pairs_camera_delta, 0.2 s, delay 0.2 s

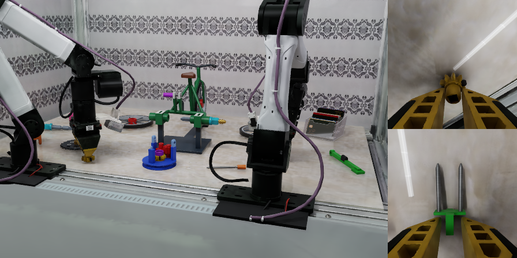R 232 66 1209, -16 93 33, 31 -27 91, 22. L -284 58 1163, 0 96 27, 44 24 -86, 16. Camera 398, 1 -96 -27

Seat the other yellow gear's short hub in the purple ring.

R: position x=+0 y=-19 z=-7 rotation rx=+0.0 ry=+0.1 rz=+0.0 grip=+1 | L: position x=+0 y=+0 z=+0 grip=-16
